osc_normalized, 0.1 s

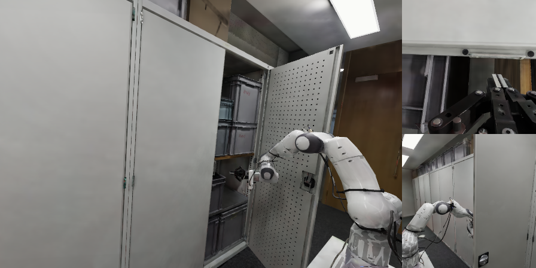R 775 -35 431, 82 57 -10, 8 6 100, 1. Camera -48 903 835, 80 -59 -9, -58 -81 9

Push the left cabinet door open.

[0.044, 0.004, -0.001, 0.000, 0.000, 0.000, 0.97]
